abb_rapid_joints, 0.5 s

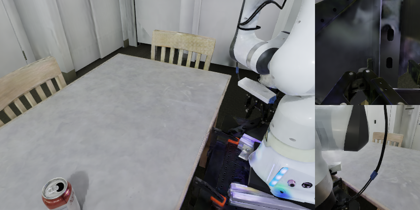R joints -42 17 -20 -163 74 167 -8, 69 -259 6, 8 11 -99, 77 -63 -1, 59. Camera 144 493 558, 34 -73 -59, -90 -43 0
MoveAbsJ [-42.1,17.1,-20.4,-163.3,74.0,167.0,-8.0], vmax, fine, tool0;
g_MoveTo 58.9;

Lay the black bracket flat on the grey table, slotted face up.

MoveAbsJ [-43.4,19.0,-18.6,-162.0,78.5,167.1,-13.6], vmax, fine, tool0;
g_MoveTo 58.6;
